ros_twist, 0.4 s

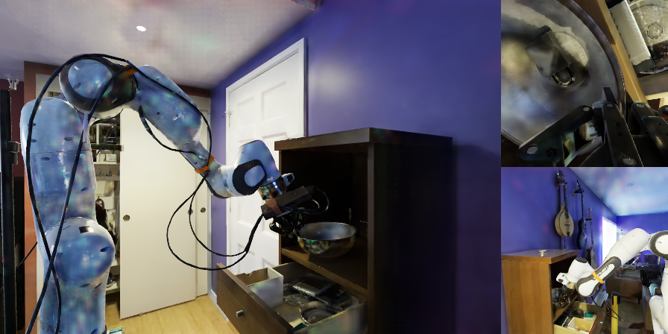R 589 4 282, 49 -4 -87, -79 41 -46, 9. Camera 97 -627 513, 45 89 0, 89 -45 1

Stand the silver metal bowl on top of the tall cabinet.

twist: {linear: {x: -0.001, y: 0.000, z: -0.001}, angular: {x: 0.00, y: 0.00, z: 0.00}}
gripper: {position: 0.000}
